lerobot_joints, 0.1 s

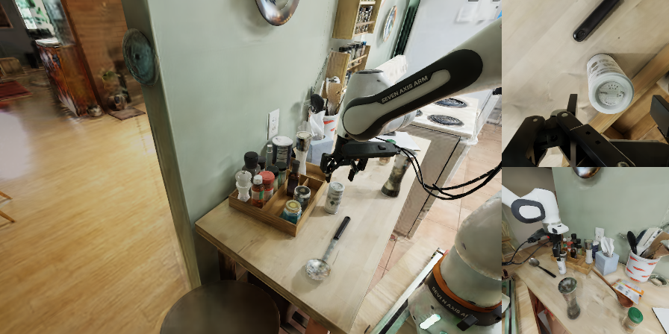R joints -5 -22 -3 -156 0 135 21, 381 -48 136, 0 1 -100, 50 87 1, 74. Camera 37 566 629, 66 -49 -57, -59 -81 0
{"j1.pos": -4.7, "j2.pos": -21.9, "j3.pos": -2.9, "j4.pos": -155.7, "j5.pos": 0.2, "j6.pos": 135.3, "j7.pos": 21.1, "grip.pos": 84}

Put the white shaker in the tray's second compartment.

{"j1.pos": -4.7, "j2.pos": -21.4, "j3.pos": -2.8, "j4.pos": -155.7, "j5.pos": -0.1, "j6.pos": 135.9, "j7.pos": 21.5, "grip.pos": 84}
